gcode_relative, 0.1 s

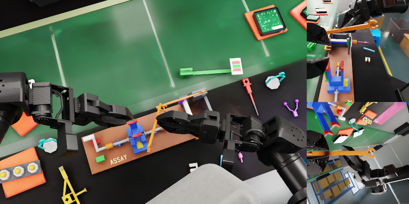R 353 -51 247, 48 87 -10, 45 -14 88, 9. L 388 39 238, -26 -69 -67, 0 70 -72, 27. Camera 153 38 1142, 28 -9 -96, -32 -95 0

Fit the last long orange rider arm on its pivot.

T1 G91 G1 X0.0 Y0.0 Z0.0 A0.0 B0.0 C0.0 S0.0
T2 G91 G1 X-5.0 Y-3.8 Z-0.3 A-2.0 B1.6 C0.3 S26.7
